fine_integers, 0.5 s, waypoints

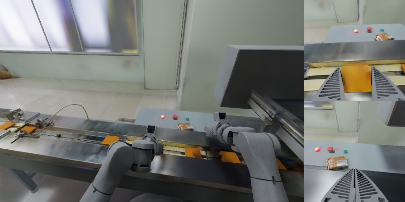R 451 -307 116, 81 -6 -59, -7 -100 0, 0. L 365 16 80, 72 -12 -68, -17 -98 0, 86. Base. Camera -120 25 640, 86 1 -50, 0 -100 0
45092,-30655,11576,27713,-923,14060,21,36476,1611,7979,28106,-2487,12239,8636,0,0,0

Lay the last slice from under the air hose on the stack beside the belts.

45092,-30655,11576,27720,-925,14049,0,36473,1603,7988,28095,-2492,12244,8517,-107,-2469,0
